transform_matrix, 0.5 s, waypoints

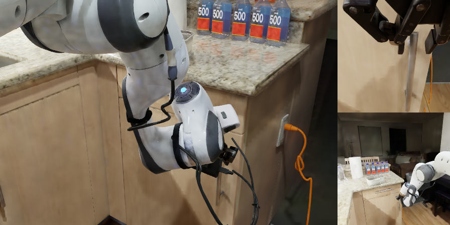R 785 -36 -239, 59 -5 -81, -9 -100 0, 38. Camera -39 -345 328, 78 46 -43, 51 -86 0
matrix: 0.805 -0.088 0.587 0.785 -0.072 -0.996 -0.051 -0.036 0.589 -0.001 -0.808 -0.239; gripper: 0.038

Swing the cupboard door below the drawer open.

matrix: 0.806 -0.091 0.585 0.785 -0.075 -0.996 -0.051 -0.035 0.587 -0.003 -0.809 -0.240
